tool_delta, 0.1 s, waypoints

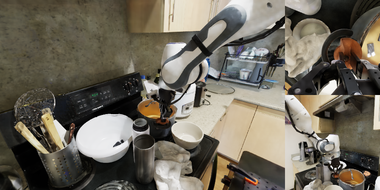R 91 389 559, -9 100 -2, -14 0 99, 13. Camera 542, -1 42 91, 100 2 0

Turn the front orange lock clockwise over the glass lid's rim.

R501502500501500502515
